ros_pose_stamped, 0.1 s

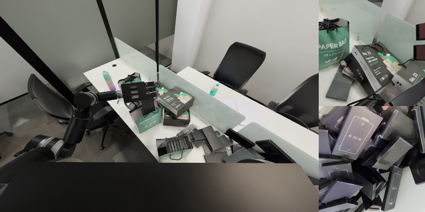R 46 -508 242, 59 9 -80, 41 -89 21, 96, tips -34 87 164, 14 190 211, 13 216 187, 13 235 156. L 609 120 375, -13 -49 -86, -84 52 -16, 73, tips -31 -95 159, 3 -184 190, -21 -194 156, -20 -212 127. Base. Camera 113 1 947, 59 0 -81, 1 -100 0
right_pose: {position: {x: 0.0456, y: -0.5077, z: 0.2422}, orientation: {x: 0.920, y: 0.233, z: 0.312, w: 0.033}}
right_gripper: {position: 0.0963}
right_thumb: {thumb_x: -0.0338, thumb_y: 0.0874, thumb_z: 0.1641}
right_index: {index_x: 0.0145, index_y: 0.1903, index_z: 0.2114}
right_middle: {middle_x: 0.0129, middle_y: 0.2158, middle_z: 0.1869}
right_ring: {ring_x: 0.0127, ring_y: 0.2346, ring_z: 0.1564}
left_pose: {position: {x: 0.6094, y: 0.1196, z: 0.3747}, orientation: {x: 0.453, y: -0.852, z: 0.192, w: 0.180}}
left_gripper: {position: 0.0733}
left_thumb: {thumb_x: -0.0311, thumb_y: -0.0945, thumb_z: 0.1594}
left_index: {index_x: 0.0032, index_y: -0.1845, index_z: 0.1896}
left_middle: {middle_x: -0.0206, middle_y: -0.1940, middle_z: 0.1562}
left_ring: {ring_x: -0.0196, ring_y: -0.2115, ring_z: 0.1267}
base: {forward: 0.0000, left: 0.0000, turn_left: 0.000}

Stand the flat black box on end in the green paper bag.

right_pose: {position: {x: 0.0456, y: -0.5077, z: 0.2422}, orientation: {x: 0.920, y: 0.234, z: 0.312, w: 0.033}}
right_gripper: {position: 0.0958}
right_thumb: {thumb_x: -0.0339, thumb_y: 0.0874, thumb_z: 0.1640}
right_middle: {middle_x: 0.0126, middle_y: 0.2157, middle_z: 0.1868}
right_ring: {ring_x: 0.0122, ring_y: 0.2343, ring_z: 0.1562}
left_pose: {position: {x: 0.6091, y: 0.1213, z: 0.3405}, orientation: {x: 0.454, y: -0.851, z: 0.190, w: 0.183}}
left_gripper: {position: 0.0720}
left_thumb: {thumb_x: -0.0309, thumb_y: -0.0946, thumb_z: 0.1596}
left_index: {index_x: 0.0033, index_y: -0.1848, index_z: 0.1898}
left_ring: {ring_x: -0.0202, ring_y: -0.2108, ring_z: 0.1263}
